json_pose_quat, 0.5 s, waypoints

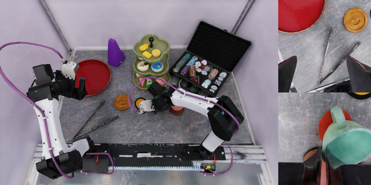R 238 -85 65, 13 20 -97, 94 27 18, 6. L 241 329 271, 66 -24 -71, -34 -94 0, 86. Camera -163 5 954, 49 4 -87, 2 -100 -3
{"right": {"position": [0.238, -0.085, 0.065], "rotation": [0.008, -0.591, -0.797, -0.121], "gripper": 0.006}, "left": {"position": [0.241, 0.329, 0.271], "rotation": [0.066, 0.911, -0.158, 0.375], "gripper": 0.086}}

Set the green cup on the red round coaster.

{"right": {"position": [0.236, -0.087, 0.053], "rotation": [-0.002, -0.598, -0.793, -0.117], "gripper": 0.000}, "left": {"position": [0.240, 0.329, 0.271], "rotation": [0.065, 0.911, -0.159, 0.375], "gripper": 0.087}}
